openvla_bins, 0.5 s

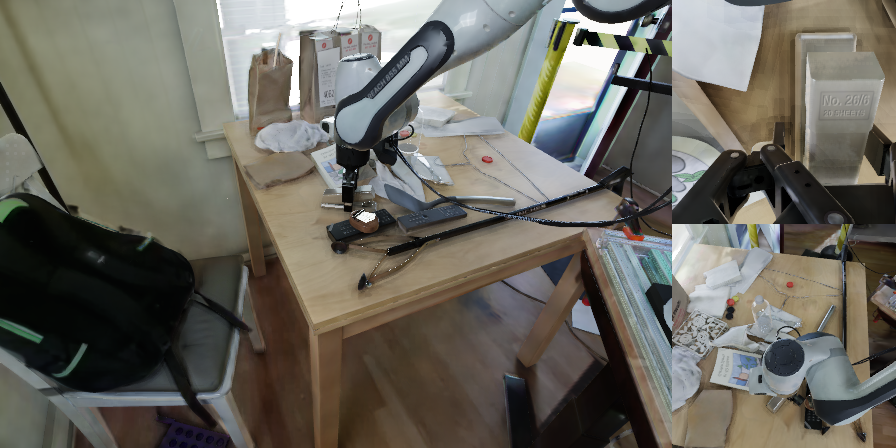R 35 -57 945, -1 77 64, -14 63 -77, 58. Camera 571, 2 -77 -63

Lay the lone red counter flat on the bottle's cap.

134 86 95 128 128 128 169
